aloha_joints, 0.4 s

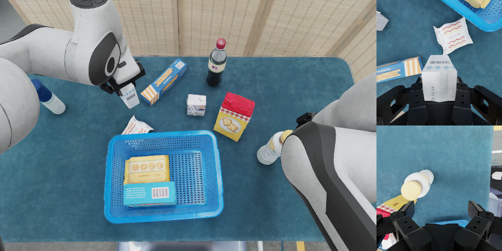R joints 1 -17 -1 -142 0 125 41, 438 -254 274, 0 1 -100, -100 -6 0, 85. L joints 8 18 -10 -112 5 129 86, 609 235 190, -1 2 -100, -69 73 2, 36. Camera 250 2 855, 36 3 -93, 12 -99 1
[0.141, 0.317, -0.182, -1.953, 0.092, 2.252, 1.508, 0.43, 0.013, -0.293, -0.025, -2.472, -0.004, 2.179, 0.716, 1.00]

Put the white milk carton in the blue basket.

[0.126, 0.124, -0.246, -2.148, 0.038, 2.269, 1.590, 0.00, 0.012, -0.112, -0.037, -2.341, 0.000, 2.231, 0.679, 1.00]
